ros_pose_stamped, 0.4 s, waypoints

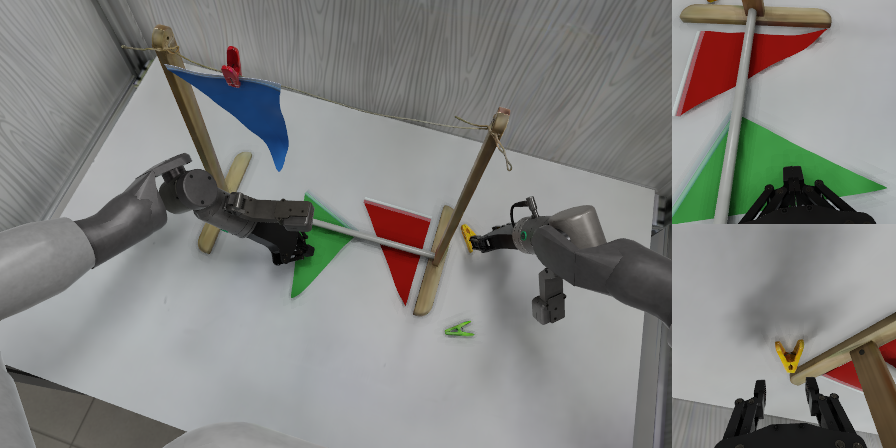R 542 -126 59, 31 29 -90, -67 74 1, 38. L 422 169 35, 11 -69 -72, -99 -16 -1, 0. Camera 134 23 897, 38 13 -92, 31 -95 0
right_pose: {position: {x: 0.5421, y: -0.1259, z: 0.0592}, orientation: {x: -0.350, y: 0.911, z: 0.082, w: 0.203}}
right_gripper: {position: 0.0382}
left_pose: {position: {x: 0.4221, y: 0.1689, z: 0.0347}, orientation: {x: 0.703, y: -0.603, z: 0.289, w: 0.242}}
left_gripper: {position: 0.0000}

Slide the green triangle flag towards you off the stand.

right_pose: {position: {x: 0.5372, y: -0.1207, z: 0.0233}, orientation: {x: -0.373, y: 0.902, z: 0.086, w: 0.199}}
right_gripper: {position: 0.0380}
left_pose: {position: {x: 0.4231, y: 0.1641, z: 0.0096}, orientation: {x: 0.703, y: -0.603, z: 0.288, w: 0.242}}
